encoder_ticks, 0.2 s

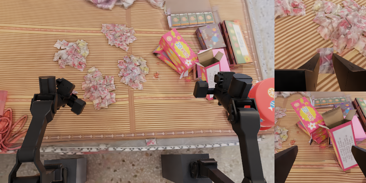R joints 0 71 73 -45 -1 0, 350 -307 254, 73 1 -69, 1 -100 -1, 86. L joints 1 87 51 -25 19 30, 349 261 67, 46 -32 -83, -55 -83 2, 18. Camera 83 90 1012, 28 -12 -95, -3 -99 12
2044,2851,2874,1532,2039,2048,86,2062,3036,2625,1760,2269,2388,18

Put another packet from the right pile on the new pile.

2044,2851,2874,1532,2039,2048,86,2191,2935,2537,1730,2292,2435,14
